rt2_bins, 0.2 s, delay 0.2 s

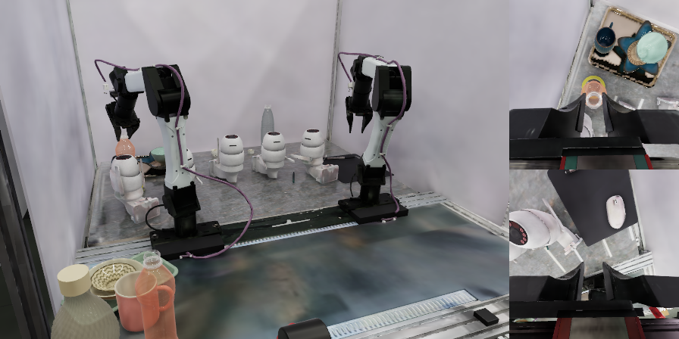R 220 -378 214, 37 -16 -91, -42 -91 -1, 39. L 408 447 210, 66 23 -72, 34 -94 0, 33. Camera -951 423 584, 88 -30 -37, -32 -95 0

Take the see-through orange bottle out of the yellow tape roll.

0 128 128 128 128 128 128 137 130 120 150 127 130 130 255
